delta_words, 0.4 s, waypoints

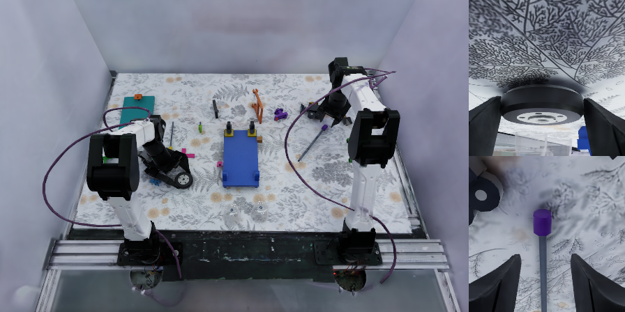R 344 875 664, 18 96 20, 78 -1 -62, 40. L -198 922 449, 22 97 -14, 52 1 86, 63. Camera 937, -1 86 50, 100 1 0

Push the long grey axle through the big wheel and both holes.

R right 2 down 19 away 6 tipaway 1 open 1 L tipaway 0 close 40
